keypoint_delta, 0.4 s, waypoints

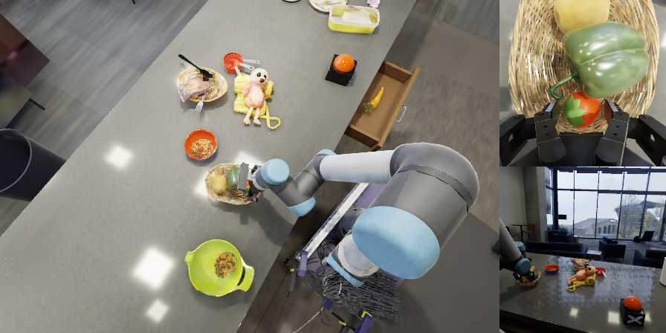R 0 999 236, -27 96 6, 12 -3 99, 54. Camera 1048, 0 95 31, 100 0 0

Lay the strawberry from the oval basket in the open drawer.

R499506500506498553494502448
